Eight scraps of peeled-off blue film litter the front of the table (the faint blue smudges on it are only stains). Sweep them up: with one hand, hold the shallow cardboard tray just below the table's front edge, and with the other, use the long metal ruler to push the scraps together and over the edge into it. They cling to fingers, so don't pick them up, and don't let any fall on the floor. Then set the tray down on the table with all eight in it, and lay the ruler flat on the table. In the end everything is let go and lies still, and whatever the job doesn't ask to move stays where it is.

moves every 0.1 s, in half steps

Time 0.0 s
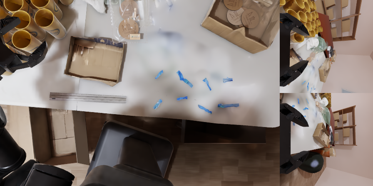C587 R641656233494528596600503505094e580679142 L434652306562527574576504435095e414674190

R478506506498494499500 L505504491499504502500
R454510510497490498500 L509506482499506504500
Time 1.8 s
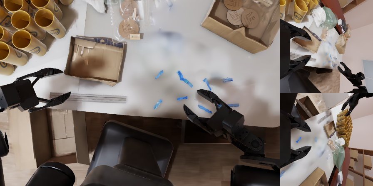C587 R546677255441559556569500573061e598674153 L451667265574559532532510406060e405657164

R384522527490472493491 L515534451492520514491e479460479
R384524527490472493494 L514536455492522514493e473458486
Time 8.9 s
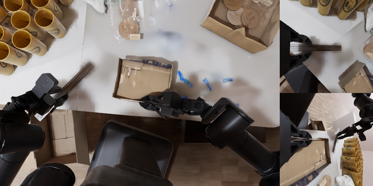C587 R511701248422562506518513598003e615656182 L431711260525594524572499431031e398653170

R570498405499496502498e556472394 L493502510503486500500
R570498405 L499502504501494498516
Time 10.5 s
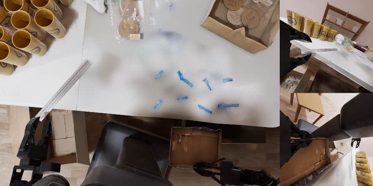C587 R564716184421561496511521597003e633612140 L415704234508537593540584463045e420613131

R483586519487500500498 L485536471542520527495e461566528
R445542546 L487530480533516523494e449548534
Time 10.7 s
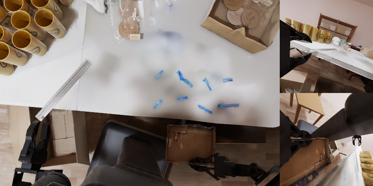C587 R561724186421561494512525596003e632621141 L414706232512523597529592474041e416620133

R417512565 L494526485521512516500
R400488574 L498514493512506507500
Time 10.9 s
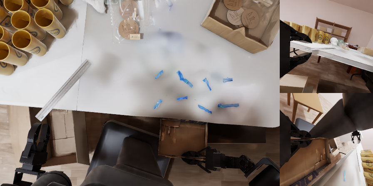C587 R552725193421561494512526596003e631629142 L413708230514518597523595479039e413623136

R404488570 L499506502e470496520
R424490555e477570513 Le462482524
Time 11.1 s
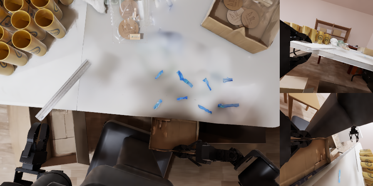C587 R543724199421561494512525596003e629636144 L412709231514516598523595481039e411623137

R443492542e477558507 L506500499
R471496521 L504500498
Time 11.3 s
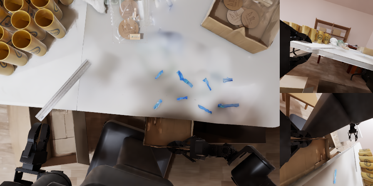C587 R538724202421560494511525596003e627640145 L413709230515517597523595480039e408622139

R490494507 Le492492504
Le490492507
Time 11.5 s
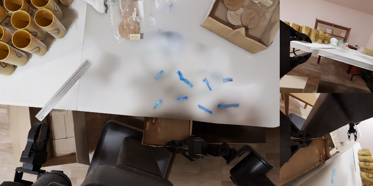C587 R538723203420560494511525596003e627641145 L413709230515517598523595480039e408622139

hold
hold
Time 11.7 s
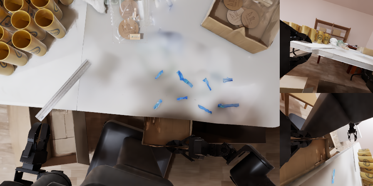C587 R538723203420560494511525596003e627641145 L413709230515517597523595480039e408621139

hold
hold
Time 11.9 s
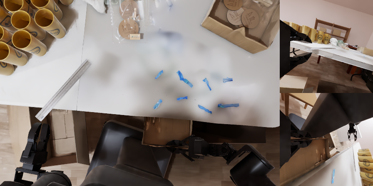C587 R538723203420560494511525596003e627641145 L413709230515517598523595480039e408621139

hold
hold
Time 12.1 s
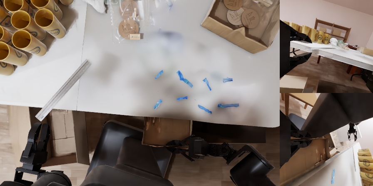C587 R538723203420560494511525596003e627641145 L413709230515517598523595480039e408621139

hold
L500502513500500500495
L500504526497500500495
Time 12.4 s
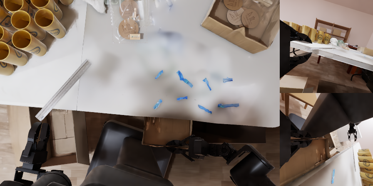C587 R538723203420560494511525596003e627641145 L413709231514517597523595480037e407622140

L502504537500500500492
L500502543502500501494e473508525
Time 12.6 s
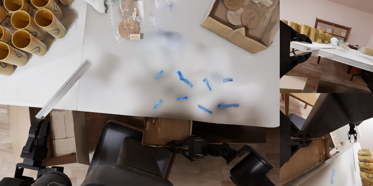C587 R538723203420560494511525596003e627641145 L413710235514517597523595480033e406622141

L499504540500500500492e469506527
L504504534500502500494
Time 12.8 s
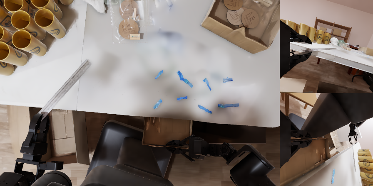C587 R538723203420560494511525596003e627641145 L413710239514517597523595480029e403623143

L502504517500500500470
L501500508501500498472
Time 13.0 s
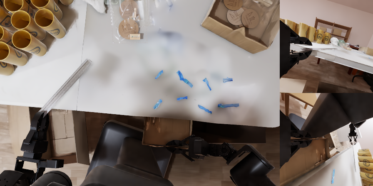C587 R538723203420560494511525596003e627641145 L413710240514517598523595480011e403624144

L500500503500500500482
hold
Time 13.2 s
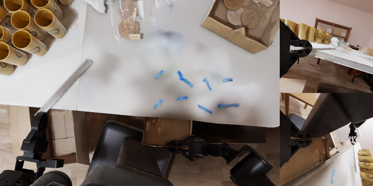C587 R538723203420560494511525596003e627641145 L413710241514517598523595480003e403624144

hold
hold
L505480504494500488498
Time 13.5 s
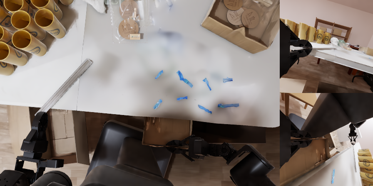C587 R538723203420560494511525596003e627641145 L413710241514518597525595479003e402623144

L510458507487502475498
L531450516481506473498
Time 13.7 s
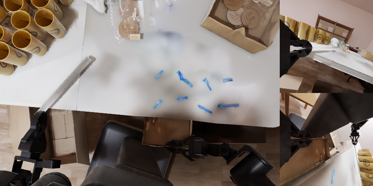C587 R538723203420560494511525596003e627641145 L414706242516522596534590473003e401618145

L546454523476510472498
L579470535471518475498e466448534
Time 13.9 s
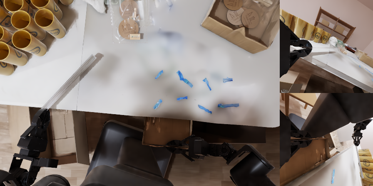C587 R538723203420560494511525596003e627641145 L420702245523530593542583463003e398612147

L599490546468524483498
L611492553468526483498
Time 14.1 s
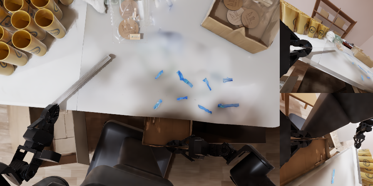C587 R538723203420560494511525596003e627641145 L431702250533539586543575449003e394609152

L611492553468526483498
L611492553469526484498
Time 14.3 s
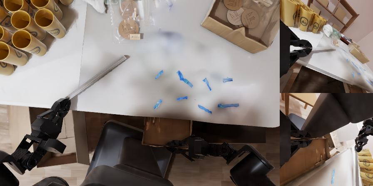C587 R538723203420560494511525596003e627641145 L442702255543548577542564436003e389610158

L611494553469526484498
L611492555469526484498
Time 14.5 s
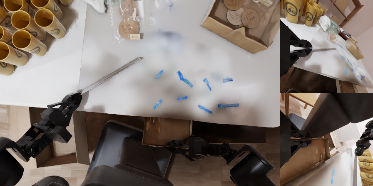C587 R538723203420560494511525596003e627641145 L453703259552554566540553425003e385613166

L610490557469526484498e468560591
L610490557469526484498e474568606
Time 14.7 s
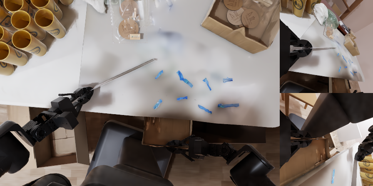C587 R538723203420560494511525596003e627641145 L464703264561559553535540415003e382619177

L608490560471526482498
L610490560471526482498
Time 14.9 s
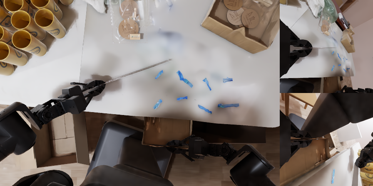C587 R538723203420560494511525596003e627641145 L476702270570560540529527408003e380624192

L605496561469526484498
L600496557471526485498
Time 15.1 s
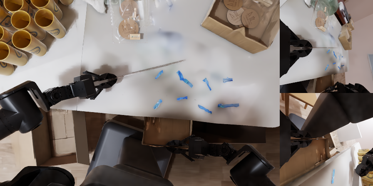C587 R538723203420560494511525596003e627641145 L487702274577559525522513403003e381624212

L586498546476522489498
L548504537485512496498
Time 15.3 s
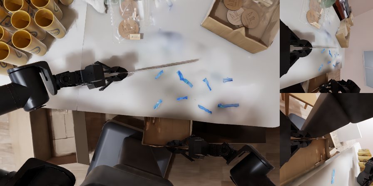C587 R538723203420560494511525596003e627641145 L496700279581557515515505401003e386616232

L519520525492508504498
L517530518491506505498
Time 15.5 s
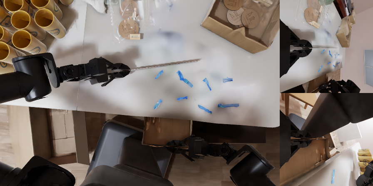C587 R538723203420560494511525596003e627641145 L498703281581558511513501401003e391611242

L511532511494504508498
L502532507498500509498
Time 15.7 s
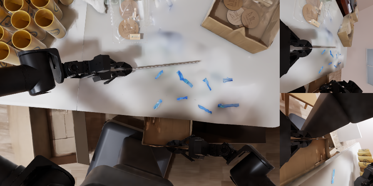C587 R538723203420560494511525596003e627641145 L499705282579560509512500401003e395610247

L498524503
L499518502
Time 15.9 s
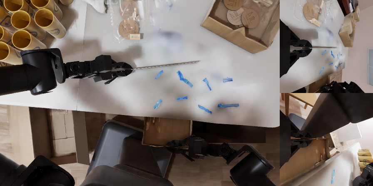C587 R538723203420560494511525596003e627641145 L499707282579561509512500401003e396610249

L496514502
L496508502
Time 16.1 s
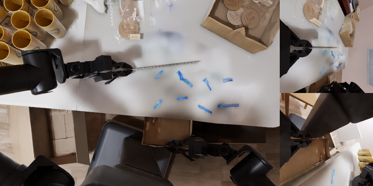C587 R538723203420560494511525596003e627641145 L499708282579561509512500401003e397610249

L496504502
L496506502
L496506502
L496504502
L496504502
L496504502
L496504502
L497504500
L497504500
L497504500
L497504500
L497502500
L497502500
L497504500
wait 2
L497504500
L497506500
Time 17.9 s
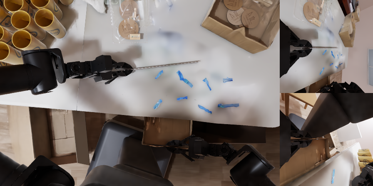C587 R538723203420560494511525596003e627641145 L499708282579561510512500401003e397610249

L497506500
L497506500
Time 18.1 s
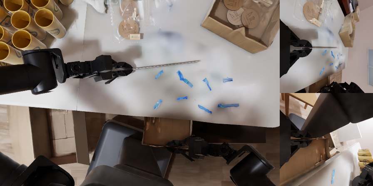C587 R538723203420560494511525596003e627641145 L500708282579561510512500401003e397610249

L496506499
L496506499
L496506499
L496506499
L497506498
L497506498
L496506499
L496506499
L497506498
L497506498
L496506499
L495502496
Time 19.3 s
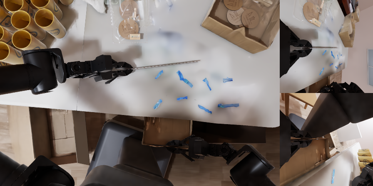C587 R538723203420560494511525596003e627641145 L500708282579561510512500401003e397610249

L496496492499502504498
L495498484499504504498
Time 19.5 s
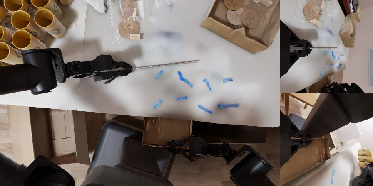C587 R538723203420560494511525596003e627641145 L499708282578562510512501401003e396610249

L497498475499506502498
L497498465498508499498
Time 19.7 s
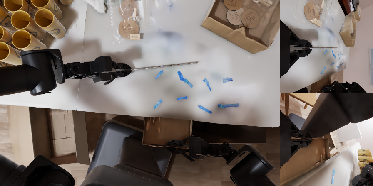C587 R538723203420560494511525596003e627641145 L498708281577563509510501401003e396610248

L498498460497510500498
L499498459497510500498
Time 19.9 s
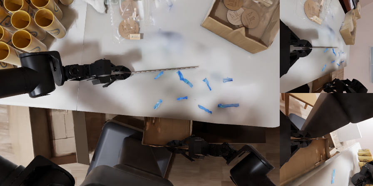C587 R538723203420560494511525596003e627641145 L498708278577563507508501400003e394610246

L500500457497510500498
L500498457497510500498
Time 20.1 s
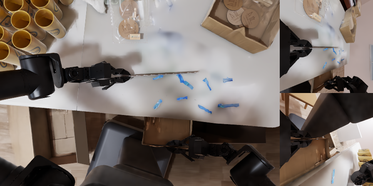C587 R538723203420560494511525596003e627641145 L497708275577563505505501400003e393610245

L499498456497512500498
L497500458498510499498
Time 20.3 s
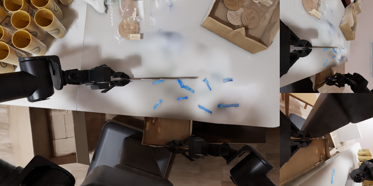C587 R538723203420560494511525596003e627641145 L497708271577564502501501400003e392610243

L499500459498510499498
L500498457497510500498
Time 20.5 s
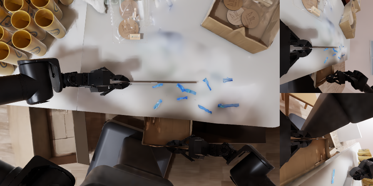C587 R538723203420560494511525596003e627641145 L496708268577563500499501400003e391611242

L500498457497510500498
L500498457497510500498
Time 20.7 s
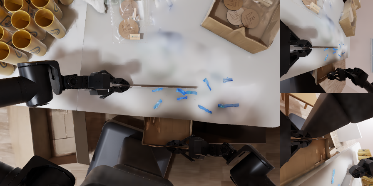C587 R538723203420560494511525596003e627641145 L496708265577564498496501400003e390612240

L500500457499510502498
L501500453499508502498
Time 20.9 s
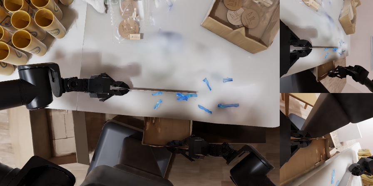C587 R538723203420560494511525596003e627641145 L496708262576564496493502400003e389613238

L500500444497506500498
L499498439
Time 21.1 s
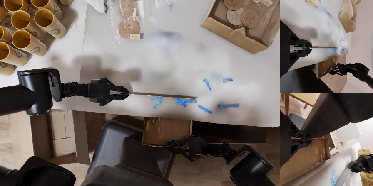C587 R538723203420560494511525596003e627641145 L496708257576565495492502400003e386616232

L499498439
L502498441
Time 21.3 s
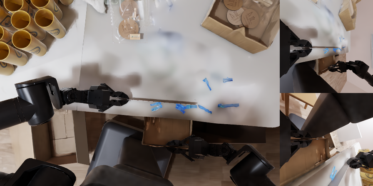C587 R538723203420560494511525596003e627641145 L496708252576564495492501400003e382623222

L500498442499500502498
L498498438
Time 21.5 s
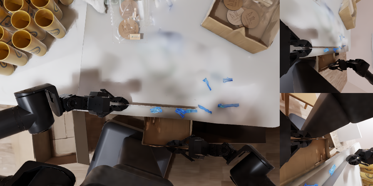C587 R538723203420560494511525596003e627641145 L495708246576565495492502400003e381626216

L498498438
L499498439
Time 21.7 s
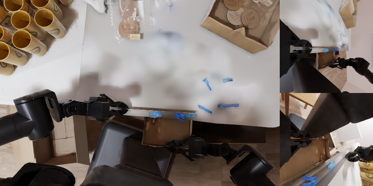C587 R538723203420560494511525596003e627641145 L495708243576565496493502400003e381626212

L500500500500500500498
L500500500500500500498
